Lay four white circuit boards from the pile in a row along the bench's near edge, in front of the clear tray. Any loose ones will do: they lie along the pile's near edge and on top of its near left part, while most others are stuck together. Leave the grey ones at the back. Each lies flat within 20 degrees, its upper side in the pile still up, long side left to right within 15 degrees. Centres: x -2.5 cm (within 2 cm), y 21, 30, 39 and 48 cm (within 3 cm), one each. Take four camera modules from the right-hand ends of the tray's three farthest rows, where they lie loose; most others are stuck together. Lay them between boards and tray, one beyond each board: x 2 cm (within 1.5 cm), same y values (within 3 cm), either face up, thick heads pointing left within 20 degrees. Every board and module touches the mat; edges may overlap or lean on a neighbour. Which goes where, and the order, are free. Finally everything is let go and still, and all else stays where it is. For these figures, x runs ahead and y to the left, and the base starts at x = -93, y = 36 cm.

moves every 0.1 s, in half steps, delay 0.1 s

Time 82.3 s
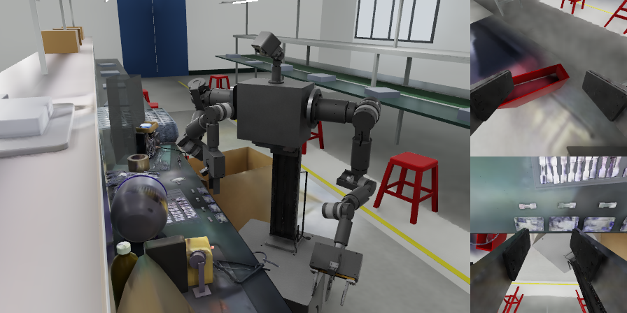C521 R483661585500600499468501595048e451625628 L575713486464566434412501548086e639664594 E457549

R512478534
R505490516
R501498504e488490498
Re486488497
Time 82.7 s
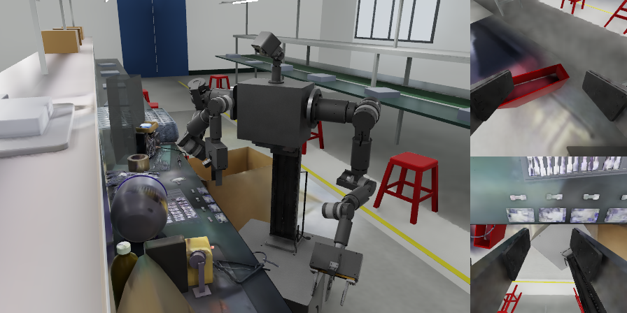C521 R485657591501600500467501595048e451624628 L575713486464566434412501548086e639664594 E457549

hold
hold
hold
hold
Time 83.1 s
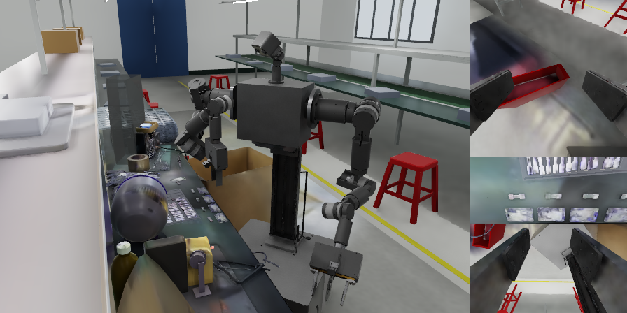C521 R485657592501600500467500594048e449624628 L575713486464566434412501548086e639664594 E457549

hold
hold
hold
hold
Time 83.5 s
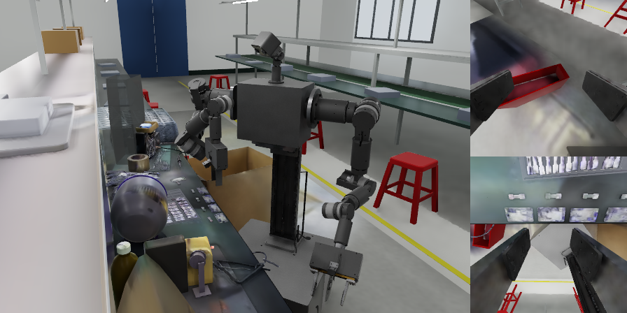C521 R485657592501600500467500594048e449624628 L575713486464566434412501548086e639664594 E457549

hold
hold
hold
hold
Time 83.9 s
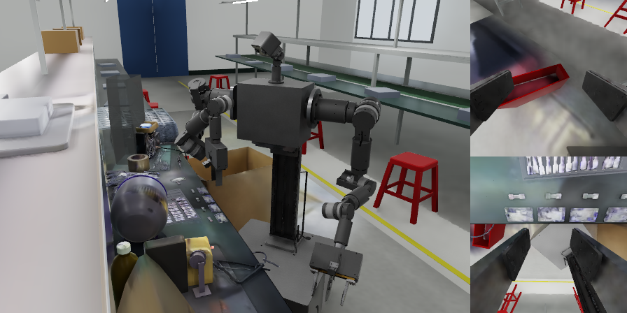C521 R485657592501600500467500594048e449624628 L575713486464566434412501548086e639664594 E457549

hold
hold
hold
hold
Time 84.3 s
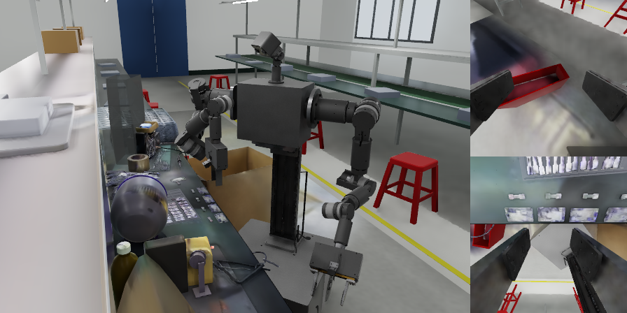C521 R485657592501600500467500594048e449624628 L575713486464566434412501548086e639664594 E457549

done
